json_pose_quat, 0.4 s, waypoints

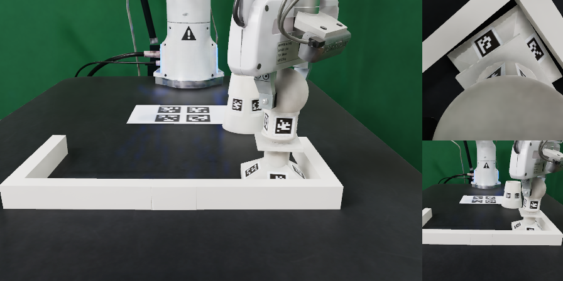R 600 100 125, 0 0 -100, 75 -66 0, 60. Camera 1078 -28 240, -93 8 -35, 8 100 2
{"arm": {"position": [0.600, 0.100, 0.125], "rotation": [0.002, -0.910, -0.414, -0.001], "gripper": 0.060}}

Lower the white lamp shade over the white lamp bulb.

{"arm": {"position": [0.601, 0.099, 0.125], "rotation": [-0.002, -0.913, -0.409, 0.002], "gripper": 0.074}}
